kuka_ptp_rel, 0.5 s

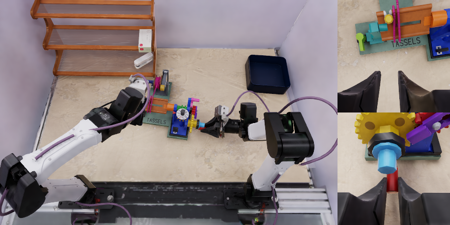R joints 1 100 28 26 -73 -48, 281 -145 43, 18 96 -22, 98 -18 3, 15. L joints -41 71 56 -30 -18 -16, 279 116 176, 70 -22 -68, -31 -95 -1, 27. Camera -154 12 966, 48 -1 -88, 0 -100 1

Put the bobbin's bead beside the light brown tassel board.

R: PTP_REL {A1 0.30, A2 -2.41, A3 -2.49, A4 1.44, A5 0.45, A6 1.27}
R: GRIP(0.0)
L: GRIP(27.0)
